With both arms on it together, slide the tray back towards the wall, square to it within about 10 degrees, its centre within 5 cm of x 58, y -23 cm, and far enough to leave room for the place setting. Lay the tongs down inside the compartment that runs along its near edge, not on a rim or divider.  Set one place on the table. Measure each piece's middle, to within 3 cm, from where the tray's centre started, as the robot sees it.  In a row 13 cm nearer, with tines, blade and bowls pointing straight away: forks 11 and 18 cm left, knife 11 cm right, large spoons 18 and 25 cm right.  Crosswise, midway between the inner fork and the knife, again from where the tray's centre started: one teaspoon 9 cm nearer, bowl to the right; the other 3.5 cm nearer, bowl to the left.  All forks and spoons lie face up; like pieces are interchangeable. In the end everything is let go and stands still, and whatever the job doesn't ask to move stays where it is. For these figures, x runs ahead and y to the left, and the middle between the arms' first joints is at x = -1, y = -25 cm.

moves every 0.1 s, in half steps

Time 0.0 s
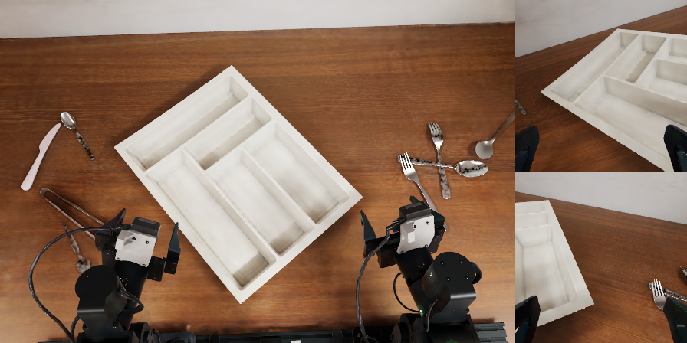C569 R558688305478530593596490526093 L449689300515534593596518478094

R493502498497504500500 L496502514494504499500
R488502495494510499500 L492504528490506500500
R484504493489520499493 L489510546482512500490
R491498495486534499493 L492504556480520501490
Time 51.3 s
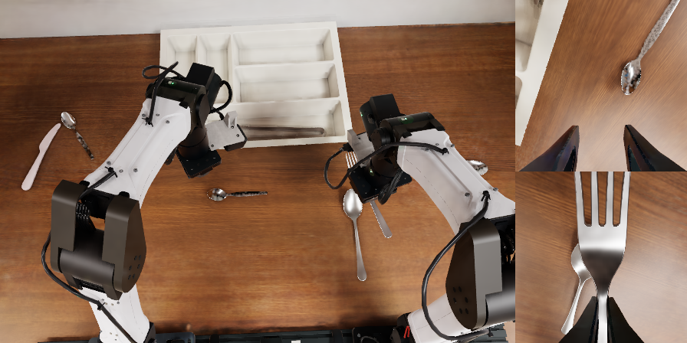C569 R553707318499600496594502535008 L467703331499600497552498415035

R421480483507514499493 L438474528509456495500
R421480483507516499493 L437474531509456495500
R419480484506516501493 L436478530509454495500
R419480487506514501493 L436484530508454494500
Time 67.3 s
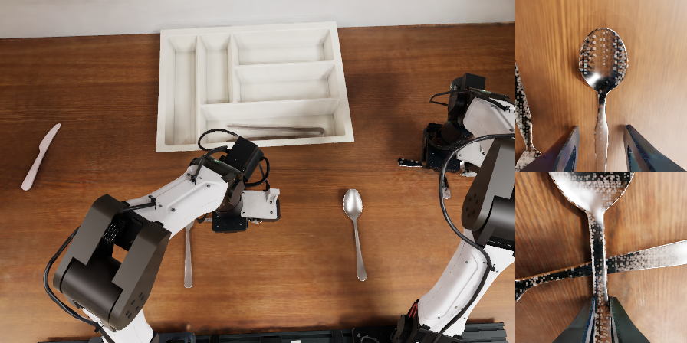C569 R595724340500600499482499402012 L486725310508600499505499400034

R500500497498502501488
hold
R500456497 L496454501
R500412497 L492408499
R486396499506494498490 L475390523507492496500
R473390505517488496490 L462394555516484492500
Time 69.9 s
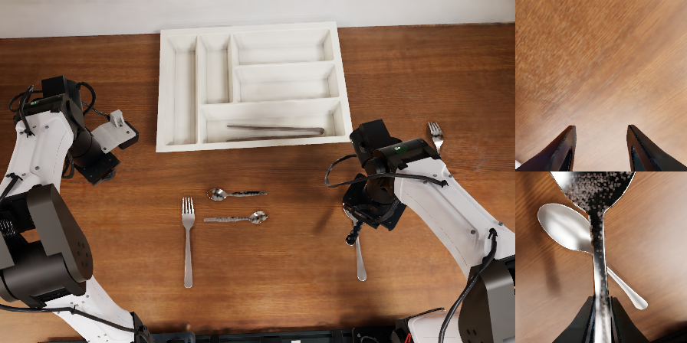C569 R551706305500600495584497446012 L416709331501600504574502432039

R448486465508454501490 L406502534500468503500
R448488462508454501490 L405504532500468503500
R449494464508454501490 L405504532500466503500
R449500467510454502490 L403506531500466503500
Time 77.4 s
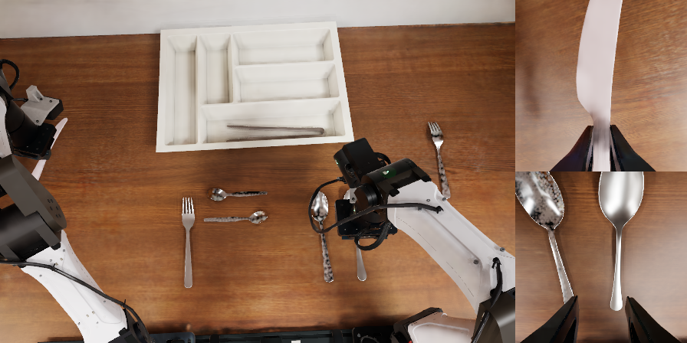C569 R549706300500600499600500502036 L388707337498600497598501478013

R566496549501494502500 L587446483507494505490
R568500550501492502500 L591448484509496505490
R567508543497490500505 L588452487509494505490
R567508546498490501505 L585458484509492505490
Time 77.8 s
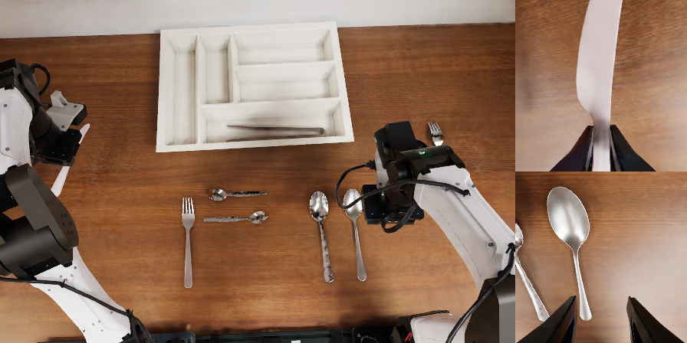C569 R561705307500600499600500500039 L402704333499600496598500480013

R568508550498490501500 L585462484509492505490
R569510552501492502500 L587464483508492504490
R567510553501492502500 L587464483510492502490
R568510550498492501500 L587466483511492504490
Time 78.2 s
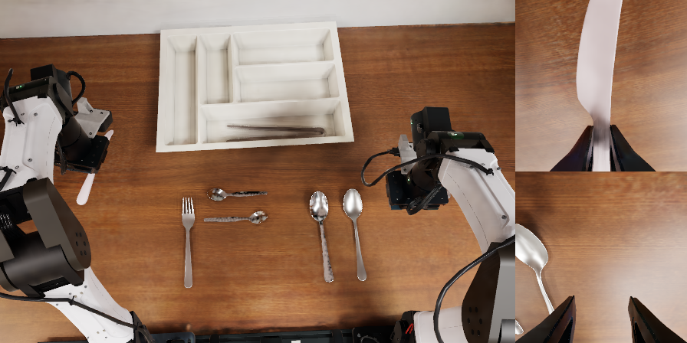C569 R573706314500600499600500501040 L416704328499600495598501482013

R568510550498492501500 L588468481511492504490
R569512549500492503500 L588468481510492502490
R569512549500492503500 L587470483510490502490
R571512551500494503500 L586472481510490502490
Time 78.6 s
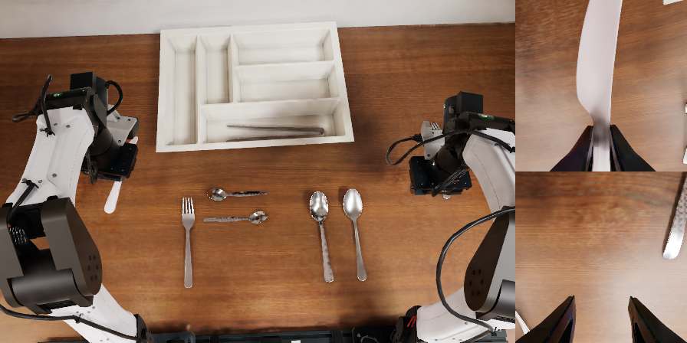C569 R585707321500600499600500501040 L430703324498600495599501484013

R571512551500494503500 L586472481510490502490
R571514548 L587472480510490502490
R553514536 L586472481511490501490
R537514526 L584474479511490501490
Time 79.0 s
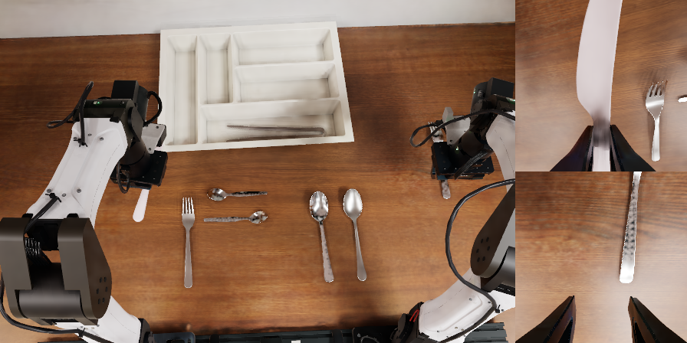C569 R596708329501600501600499502040 L444703320498600495599502486013

R527512520 L584474479510488500490
R527512520 L586476478510488500490
R527514520 L587476477510488500490
R527514520 L589476476510488500490
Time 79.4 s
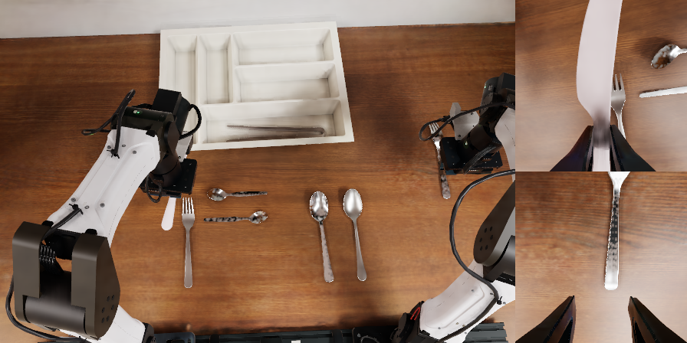C569 R601708331501600501600499503040 L458702315497600496599502489013

R517514514 L587476477509488498490
R509514508 L586476475509488498490
R501512504 L585478474509488498490
R501512504 L586478473507488496490
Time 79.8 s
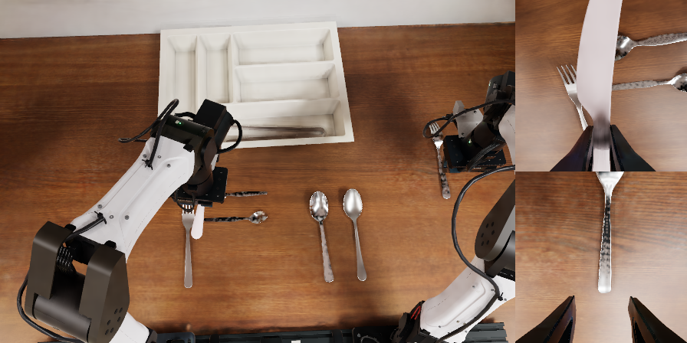C569 R602708332501600501600499504040 L472702311497600497600503491013

R501512504 L585478474507488496490
R501512504 L587478477507488496490
R500510503 L591478479506488495490
R500506503 L595480483506488495490
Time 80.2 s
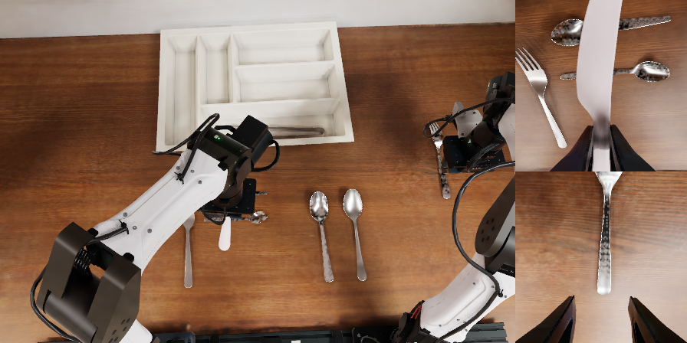C569 R603709332500600499600500504040 L485702306497600498600503494013

R498502504 L597480485506488495490
L597480482506488495490
L597480479505488493490
L597484479505488493490
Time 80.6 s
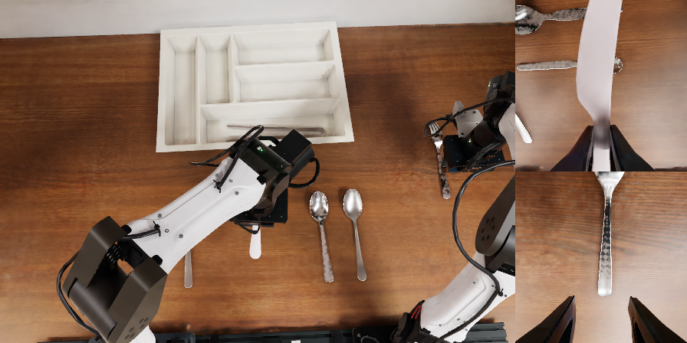C569 R603709333499600499600501504040 L499703302497600499600503497013

L594494479505488493490
L591506479503488495490
L578526482503490495490
L569540489504490492490
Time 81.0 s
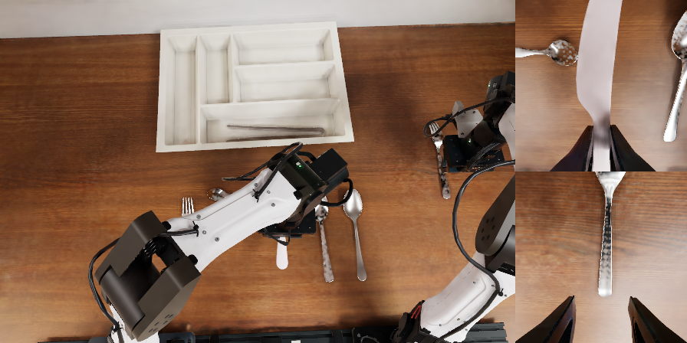C569 R602710333499600499600501504040 L511708298497600499600503501013

L545548494502492493490
L524550491500494497490
L507548486497496500490
L506540485
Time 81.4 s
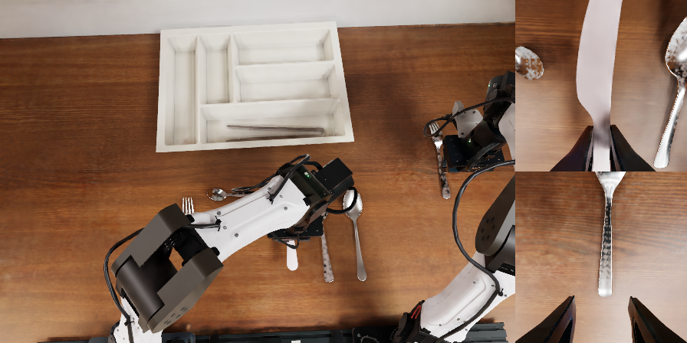C569 R602710333499600499600501504040 L514717299499600501600501505013

L507530486
L507524489
L507522489
L507518489
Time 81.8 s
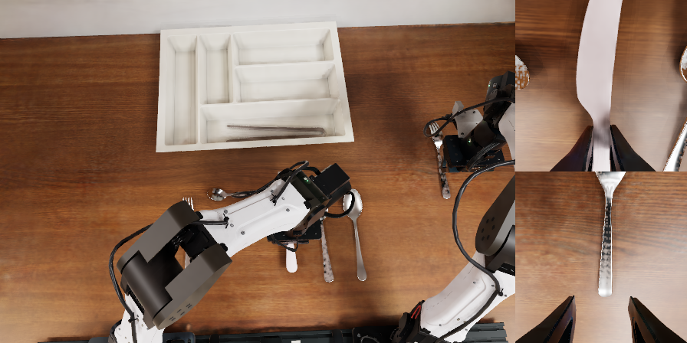C569 R602710333499600499600501504040 L514722298499600500600501506013

L507510489
L507508489
L508510491
L508514491
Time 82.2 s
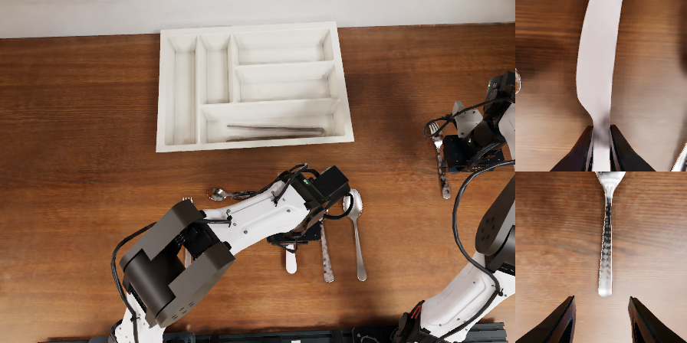C569 R602710333499600499600501504040 L514724298499600500600501506013

L507514489
L507508489
L508500491
L508498491
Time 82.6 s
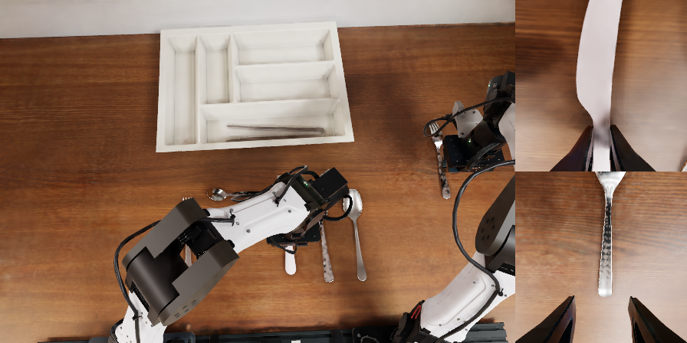C569 R602710333499600499600501504040 L514725298499600500600501506013

L509498492
L509498492
L506498495
L505498496
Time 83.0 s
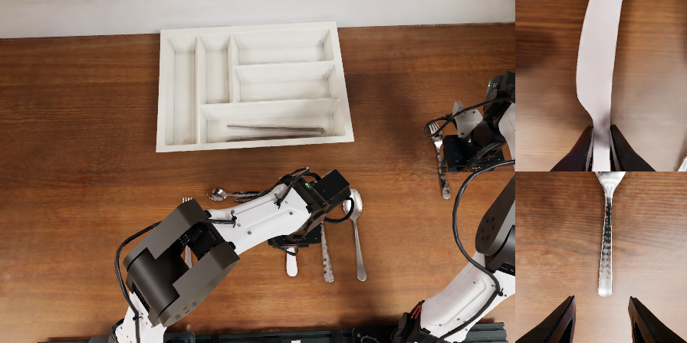C569 R602710333499600499600501504040 L515725297499600500600501505013

hold
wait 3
R502510512500502500500
R506520523
R504536520499504498500
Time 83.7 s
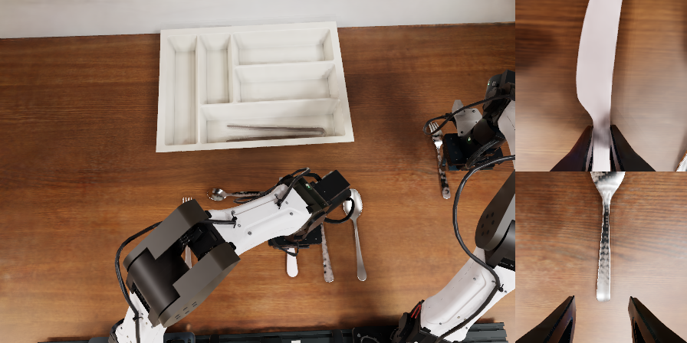C569 R603712334499600499600501504040 L515725297499600499600501505013

R501544517
R499532508
R497530497
R495532494
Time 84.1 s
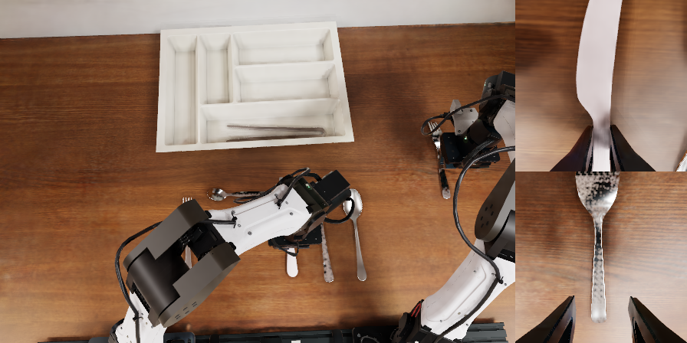C569 R604716338500600501600500503040 L515725297499600499600501505013

R494528489
R492534484494502502500
R493532485494502502500
R493534485494502502500
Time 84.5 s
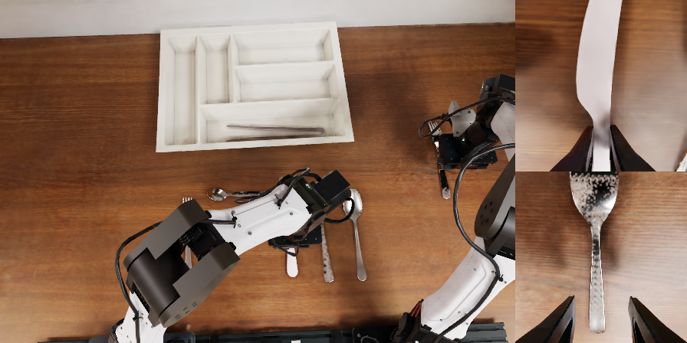C569 R605718338500600501600500503040 L515725297499600499600501505013

R492534484494502502500
R490534485
R490532485
R492530484
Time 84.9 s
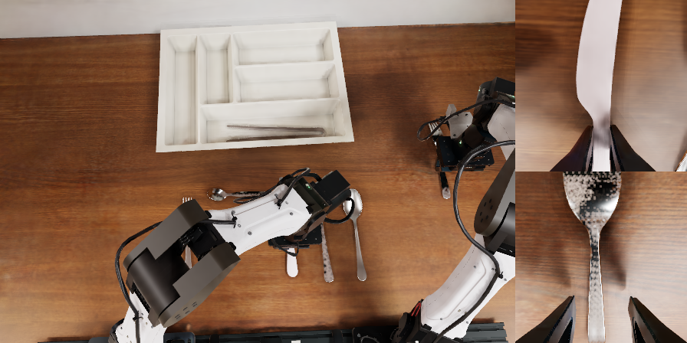C569 R605721338500600501600500503040 L515725297499600499600501505013

R490524482
R490518482
R490516485
R491514486
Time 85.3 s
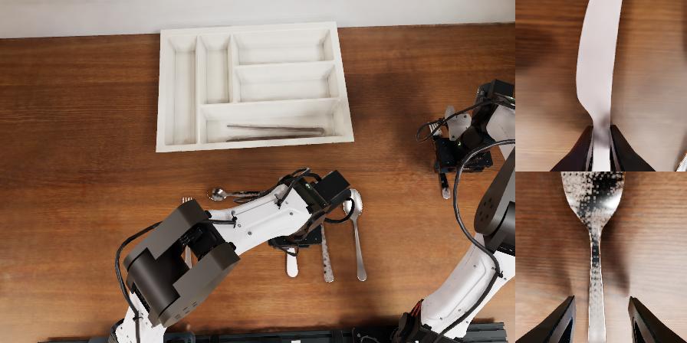C569 R604723337499600500600501502040 L515725297499600499600501505013

R491514486
R494510489
R495506494
R497504497
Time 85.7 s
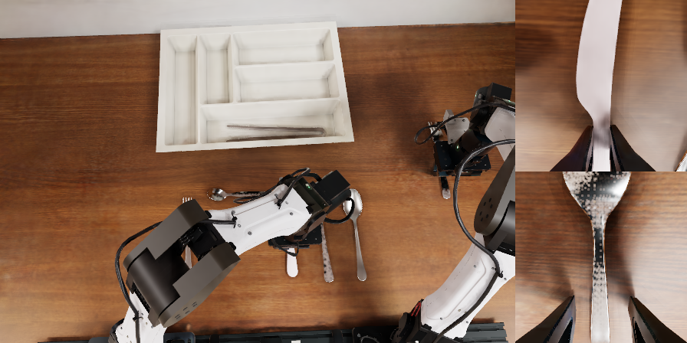C569 R604724336499600499600501501040 L515725297499600499600501505013

hold
hold
hold
hold
R498500501500500500460 L501498502502500499526
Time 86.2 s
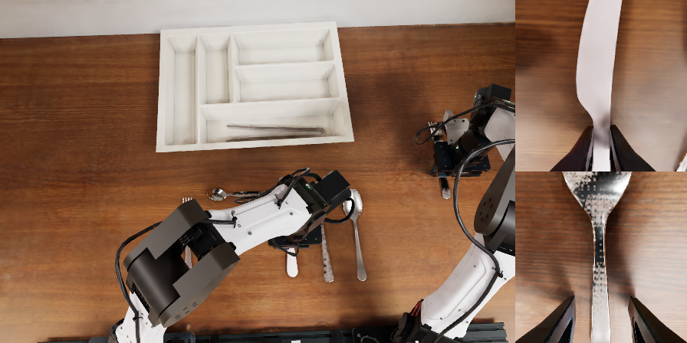C569 R603724336498600499600502501028 L515725297500600500600501505016

R498500501500500500460 L500498503502500499526
R502500499500500497484 L498498501500500500518
R503500497500500497488
R503500497500500497488
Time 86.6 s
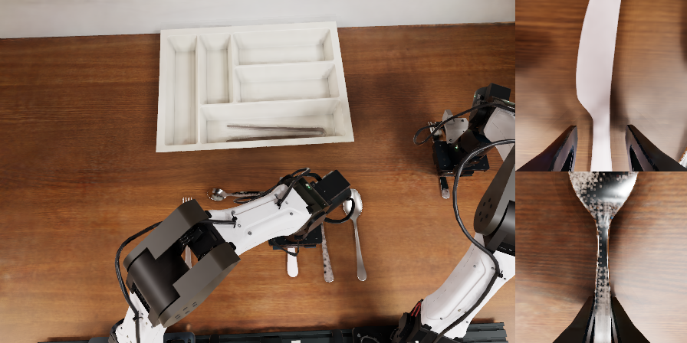C569 R603724336498600499600502501012 L515725297500600500600500505037

R502500499499500498488
R502456499 L498454501
R502412499 L498408501
R479390499504500502490 L504392515506498482500
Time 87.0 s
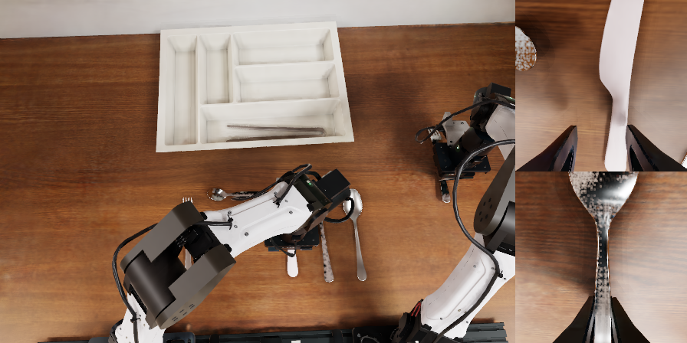C569 R601721332495600492600505501012 L512719295496600497600504505037

R459378510515502503490 L513394531512496461500
R445378512521502513490 L504422523508498457500
R438388513522504526490 L489454515501498457500
R449410514521506529490 L484480500496502470500
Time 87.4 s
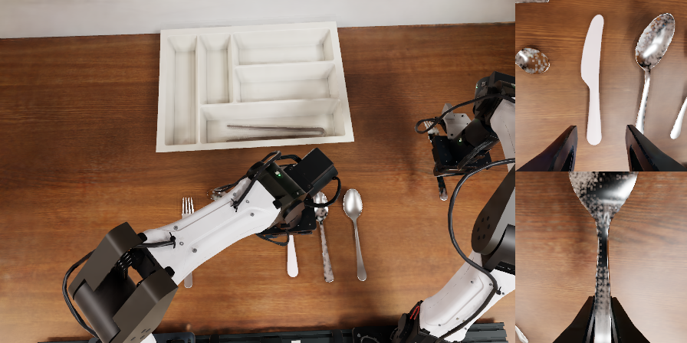C569 R593708330488599493599512500012 L514706300518598505598481507037

R445414512521506532490 L486482496494502468500
R440410509521506537490 L490476498498502463500
R446412511521506532490 L490474500498502466500
R441412513522506533490 L489468499498502463500
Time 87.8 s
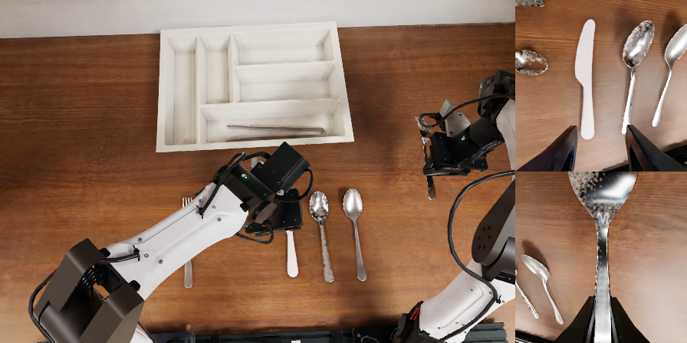C569 R585701328471596495596529497012 L512702301536593506593464508037

R433414507522506536490 L492468499500502456500
R423418501520506540490 L487464500500502450500
R415422498520504543490 L489460499499502449500
R406436487516504544490 L487460497499504446500
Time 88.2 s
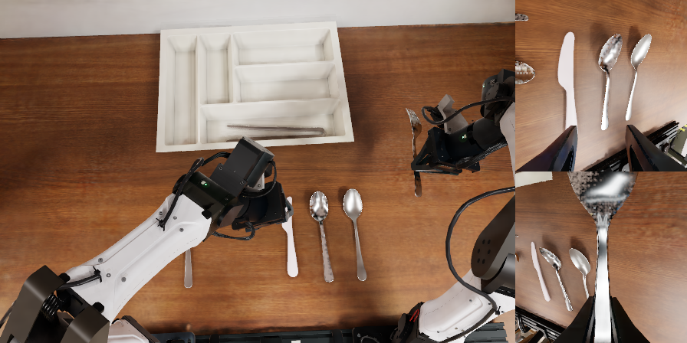C569 R576693327455589501589545496012 L510697304558581511580441509037

R402446482514504545490 L486462496499504446500
R402452482514506545490 L482464497499504446500
R403452484513506547490 L483466498499506446500
R405454483513506547490 L480468498499506446500
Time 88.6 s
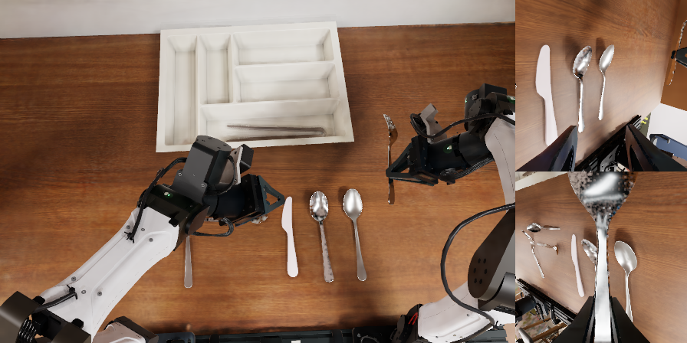C569 R562691322438578503578562495012 L507691307577561516561421507037

R405454483513506547490 L479470497501506445500
R405454483513506547490 L476470496500504443500
R405452480511506548490 L473472496497504443500
R407452479510506549490 L475478492493504451500
